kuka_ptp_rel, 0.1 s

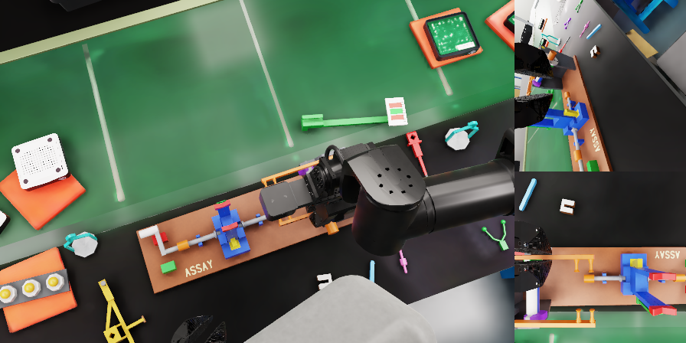R joints -58 -47 78 -137 7 85 69, 327 -130 151, 1 14 -99, 100 1 1, 6. L joints -6 95 -66 -153 -119 -4 -22, 195 100 177, 41 -62 -67, 68 69 -23, 20. Camera 153 38 1142, 28 -9 -96, -32 -95 0

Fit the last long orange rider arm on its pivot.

R: PTP_REL {A1 -0.01, A2 0.10, A3 0.00, A4 0.11, A5 0.03, A6 0.02, A7 0.07}
R: GRIP(21.9)
